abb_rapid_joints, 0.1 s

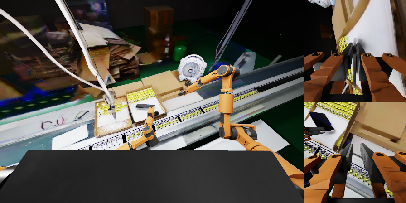R joints 142 -82 -90 -77 31 108 -40, 585 -220 339, 32 38 -87, 76 -65 0, 18. L joints -88 -110 151 -82 58 67 25, 532 -8 221, 81 -9 -57, -58 -2 -82, 7. Torso joints 22. Base. Camera 55 -2 921, 61 0 -79, 0 -100 1
T_ROB_R: MoveAbsJ [142.3,-81.8,-90.0,-76.9,31.2,108.1,-39.7], vmax, fine, tool0;
T_ROB_R: g_MoveTo 17.6;
T_ROB_L: MoveAbsJ [-87.8,-109.9,150.6,-82.5,57.6,66.7,25.3], vmax, fine, tool0;
T_ROB_L: g_MoveTo 6.8;
Set_torso [21.9];
Set_base [0.0,0.0,0.0];

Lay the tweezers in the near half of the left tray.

T_ROB_R: g_MoveTo 18.6;
T_ROB_L: MoveAbsJ [-87.7,-109.7,150.5,-82.7,57.4,66.4,25.2], vmax, fine, tool0;
T_ROB_L: g_MoveTo 39.9;
Set_base [-0.2,0.0,0.0];
